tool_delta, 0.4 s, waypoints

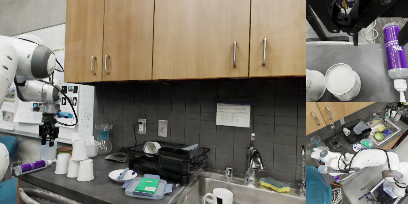R -550 235 1015, -2 100 -6, -87 1 50, 65. Camera 381, 0 -1 100, 100 -3 0

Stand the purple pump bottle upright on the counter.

R496525515498502501499
